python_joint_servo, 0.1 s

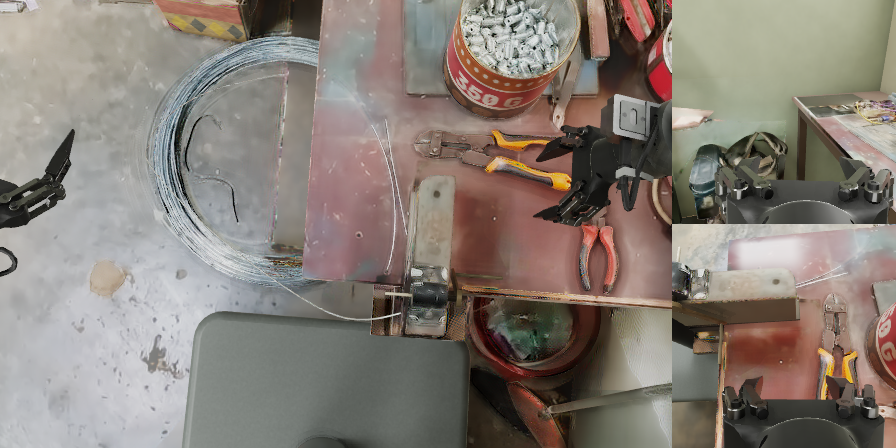R joints -103 -63 23 100 79 14 -42, 417 -253 102, -4 36 -93, 100 -3 -6, 73. L joints 100 -57 -72 -135 -43 34 19, 414 326 246, 93 -26 -26, -27 -96 2, 89. Camera 163 -18 1109, 19 1 -98, 7 -100 0
right.servo_j([-1.798, -1.104, 0.409, 1.753, 1.385, 0.249, -0.729])
right.gripper.move(0.073)
left.servo_j([1.742, -0.997, -1.259, -2.354, -0.752, 0.587, 0.333])
left.gripper.move(0.089)

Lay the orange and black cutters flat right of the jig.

right.servo_j([-1.839, -1.090, 0.420, 1.665, 1.389, 0.269, -0.752])
right.gripper.move(0.074)
